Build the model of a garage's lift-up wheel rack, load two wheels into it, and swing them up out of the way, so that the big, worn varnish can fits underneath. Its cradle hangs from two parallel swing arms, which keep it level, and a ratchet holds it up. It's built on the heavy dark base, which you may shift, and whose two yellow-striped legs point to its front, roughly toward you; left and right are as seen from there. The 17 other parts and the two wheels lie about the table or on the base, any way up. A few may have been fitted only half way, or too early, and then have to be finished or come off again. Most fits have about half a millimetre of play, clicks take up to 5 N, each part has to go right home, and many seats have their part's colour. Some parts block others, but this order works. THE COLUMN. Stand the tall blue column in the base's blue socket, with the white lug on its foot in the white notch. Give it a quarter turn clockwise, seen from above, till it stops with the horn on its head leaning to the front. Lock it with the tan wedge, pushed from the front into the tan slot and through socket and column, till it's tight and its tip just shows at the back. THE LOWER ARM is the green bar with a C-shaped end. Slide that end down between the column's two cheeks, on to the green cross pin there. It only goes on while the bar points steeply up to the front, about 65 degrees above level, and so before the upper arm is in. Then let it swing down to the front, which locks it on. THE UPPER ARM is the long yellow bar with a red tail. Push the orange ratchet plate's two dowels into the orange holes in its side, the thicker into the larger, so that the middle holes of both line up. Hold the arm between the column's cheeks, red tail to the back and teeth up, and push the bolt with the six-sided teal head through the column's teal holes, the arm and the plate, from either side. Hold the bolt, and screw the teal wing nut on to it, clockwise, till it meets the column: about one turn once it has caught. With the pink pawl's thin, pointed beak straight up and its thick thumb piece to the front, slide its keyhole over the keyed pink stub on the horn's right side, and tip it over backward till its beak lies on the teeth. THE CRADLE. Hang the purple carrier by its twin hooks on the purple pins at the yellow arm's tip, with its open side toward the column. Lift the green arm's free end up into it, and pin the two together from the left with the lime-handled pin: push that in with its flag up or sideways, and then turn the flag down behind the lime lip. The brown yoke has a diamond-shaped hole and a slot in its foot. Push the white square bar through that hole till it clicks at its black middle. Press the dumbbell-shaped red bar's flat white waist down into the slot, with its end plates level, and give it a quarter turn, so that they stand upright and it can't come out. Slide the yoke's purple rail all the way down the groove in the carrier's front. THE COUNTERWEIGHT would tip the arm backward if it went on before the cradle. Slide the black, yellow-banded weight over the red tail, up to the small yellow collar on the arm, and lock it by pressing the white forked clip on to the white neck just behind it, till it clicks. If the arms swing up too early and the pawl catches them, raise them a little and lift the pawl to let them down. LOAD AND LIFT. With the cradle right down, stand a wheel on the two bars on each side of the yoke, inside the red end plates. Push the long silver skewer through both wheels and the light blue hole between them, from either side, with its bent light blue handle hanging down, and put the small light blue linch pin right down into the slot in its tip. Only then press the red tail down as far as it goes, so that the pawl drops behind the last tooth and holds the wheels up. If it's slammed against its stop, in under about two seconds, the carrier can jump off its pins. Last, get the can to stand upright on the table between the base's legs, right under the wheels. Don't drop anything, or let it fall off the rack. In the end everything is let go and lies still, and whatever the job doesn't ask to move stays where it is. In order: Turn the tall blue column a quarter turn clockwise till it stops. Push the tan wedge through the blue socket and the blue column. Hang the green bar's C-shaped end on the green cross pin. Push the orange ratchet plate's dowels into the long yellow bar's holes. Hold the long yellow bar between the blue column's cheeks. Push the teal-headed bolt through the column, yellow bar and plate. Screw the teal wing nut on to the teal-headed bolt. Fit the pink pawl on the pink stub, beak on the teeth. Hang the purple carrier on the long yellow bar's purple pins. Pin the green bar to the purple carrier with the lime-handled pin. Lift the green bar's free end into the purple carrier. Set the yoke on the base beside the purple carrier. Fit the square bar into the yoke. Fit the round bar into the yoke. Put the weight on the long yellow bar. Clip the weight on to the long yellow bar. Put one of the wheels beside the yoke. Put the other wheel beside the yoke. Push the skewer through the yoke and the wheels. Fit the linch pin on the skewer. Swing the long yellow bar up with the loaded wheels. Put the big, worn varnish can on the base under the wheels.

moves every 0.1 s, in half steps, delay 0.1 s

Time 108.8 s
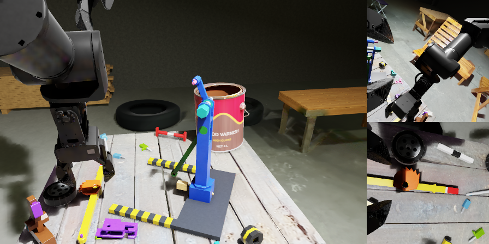C525 R445606384494595532598499520066e452495298 L456513402530550418432571519064e370493509

R504506462490514500500e497494493
R504502472492510500500e499496496
R502500482494506499500e498496498
R503500495e500498500
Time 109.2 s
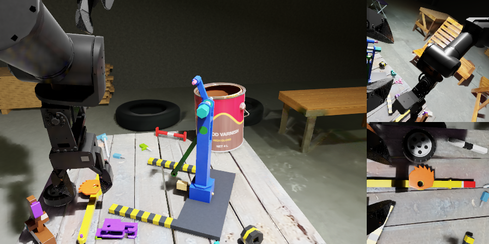C525 R445607377497597526599500511066e452494296 L456513402530550418432571519064e370493509

hold
hold
hold
hold
R502508502500500500468
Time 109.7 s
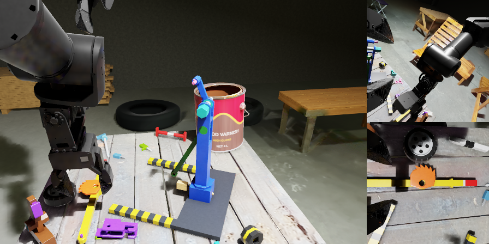C525 R445607377497597525599500510066e452494297 L456513402530550418432571519064e370493509

R501514504500500500468
R501518504500500500475
R500514502500500500491
R500514502
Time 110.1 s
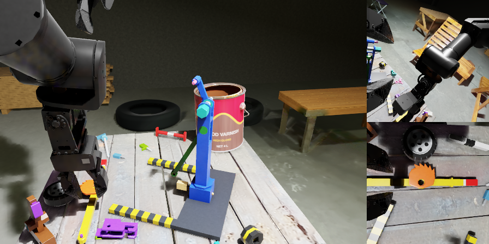C525 R446609377498597525599500510036e452495297 L456513402530550418432571519064e370493509

R499514504
R497516504
R499514504
R500512502
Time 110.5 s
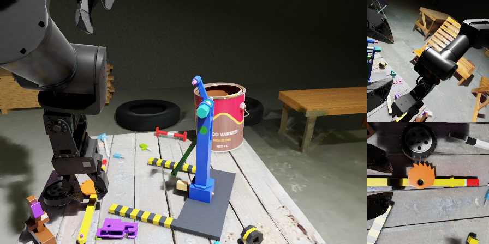C525 R446611378498597525599500510035e452497298 L456513402530550418432571519064e370493509

R500512502
R498512502
R500510502
R500508502
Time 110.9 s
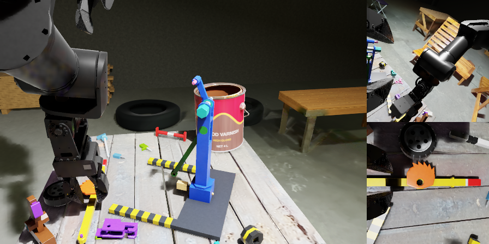C525 R446613378498597525599500510035e452498299 L456513402530550418432571519064e370493509

R500508502
R498510502
R500510502
R500508500
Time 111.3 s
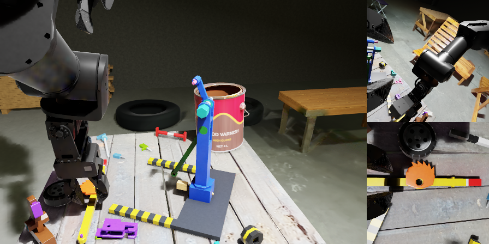C525 R446614379498597525599500510035e453499300 L456513402530550418432571519064e370493509

R500508500
R500506502
R498506502
R498508502
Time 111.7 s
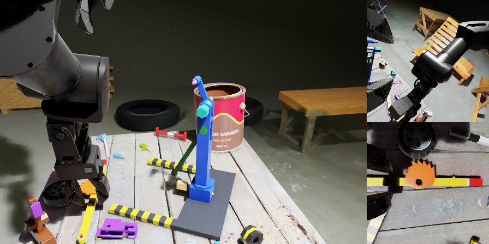C525 R446615379498597525599500510035e453499300 L456513402530550418432571519064e370493509

R500508502
R500508502
R500508502
R498508502
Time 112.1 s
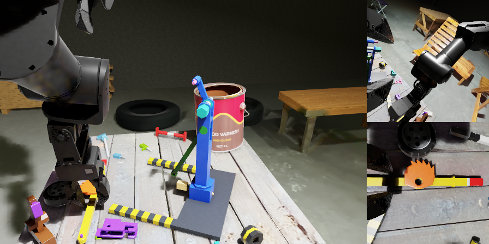C525 R446616379498597525599500510035e453500300 L456513402530550418432571519064e370493509

R500506500
hold
hold
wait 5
R498500500500500500465
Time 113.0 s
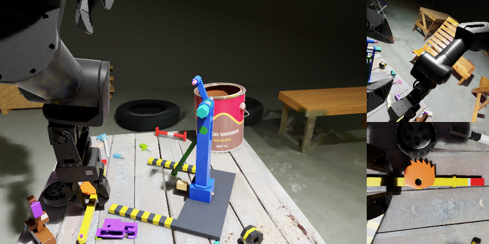C525 R446617379498597525599500510035e453501301 L456513402530550418432571519064e370493509

R500500500500500500465
R500500500500500500474
R500500500500500500485
R500500500500500500485
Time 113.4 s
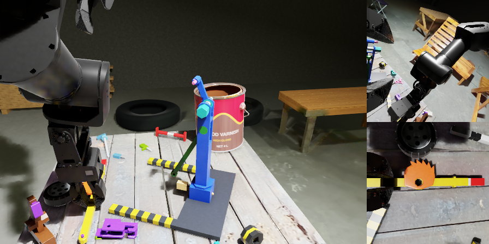C525 R446617379498597525599500510016e453501301 L456513402530550418432571519064e370493509

R500500500500500500485
R500488500
R500474500
R502436500
R505406503
R509392506
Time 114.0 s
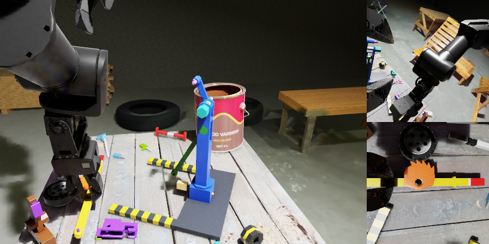C525 R445610378497597524599501510016e452496299 L456513402530550418432571519064e370493509

R509392506
R507394504
R507392506
R507392506
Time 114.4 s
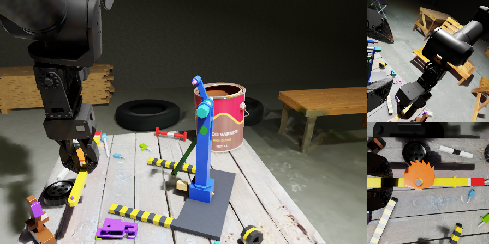C525 R445592379497597524599501510016e450485296 L456513402530550418432571519064e370493509

R507392506
R507432504
R507474504
hold
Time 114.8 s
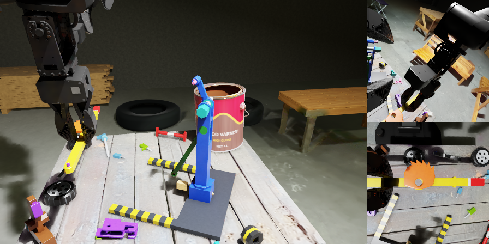C525 R446574379498597525599500510016e447474294 L456513402530550418432571519064e370493509

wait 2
R490500500503502505490e497504493
R466502505508508518490e497516477
R434504515517516534490e493536458
R406498527528524553490e485556437
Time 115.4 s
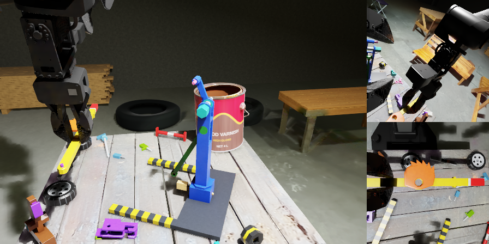C525 R443573380494596528600504508016e446475292 L456513402530550418432571519064e370493509

R394480537537532565490e474570421
R403458545544542573490e458578409
R427432548549550578490e441580404
R469412542552558581490e422578404
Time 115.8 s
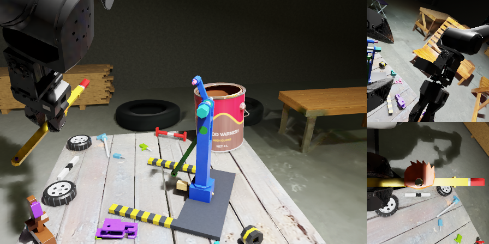C525 R422566390463570561585552492016e439489275 L456513402530550418432571519064e370493509

R519404526553568577490e403570406
R569412502553576570490e388556413
R607430467548580563490e379540423
R631456430540582553490e374522437
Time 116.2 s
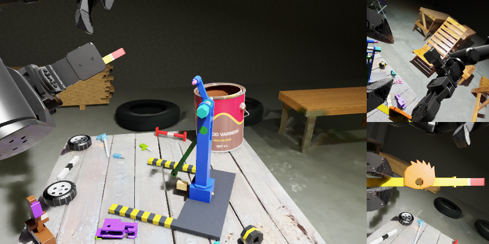C525 R430546394479520596541591490016e419501257 L456513402530550418432571519064e370493509

R638484398531582545490e378504450
R628506376525578536490e385490463
R606524365517570528490e401480475
R578530373510558522490e417478485
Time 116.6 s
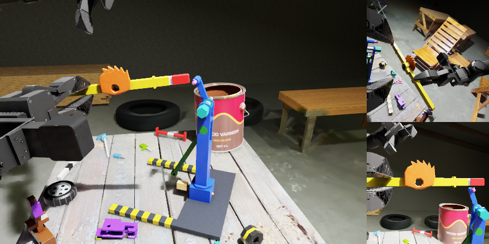C525 R458542373533499595510600498016e396502247 L456513402530550418432571519064e370493509

R550526398505542515490e439480491
R525516438502524509490e466486497
R509508475501510504490e486494499
hold
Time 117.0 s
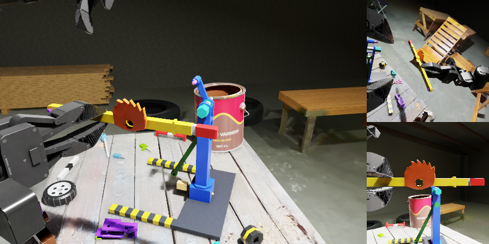C525 R468547355556500583500600500016e385499245 L456513402530550418432571519064e370493509

hold
R500496500
R500496500
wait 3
L497500493498502502500e504500499
L487498473491508502500e513498499
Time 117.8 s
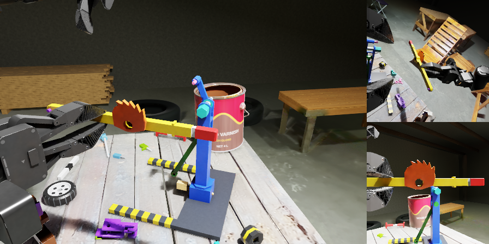C525 R467547355556500583499600500016e385499245 L456513402529549418432571519064e371492509

L475496444482514506500e528496496
L462498420473520511500e540496494
L449492403464522515500e551498490
L442482398456524523500e562500487
